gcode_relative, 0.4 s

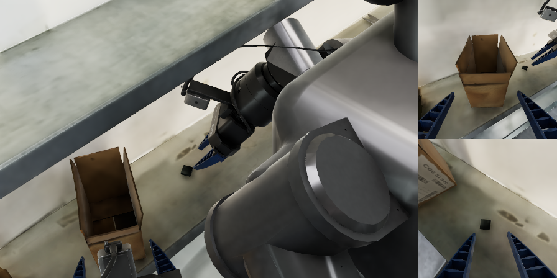R 317 34 38, 36 45 -82, 63 -76 -15, 51. L 221 287 101, 87 -42 -27, -44 -90 0, 100. Camera -123 416 788, 47 -43 -77, -67 -74 0

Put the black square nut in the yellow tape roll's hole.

T1 G91 G1 X2.9 Y17.5 Z-4.9 A-4.0 B-4.9 C-0.4 S49.9
T2 G91 G1 X0.0 Y0.0 Z0.0 A0.0 B0.0 C0.0 S100.6
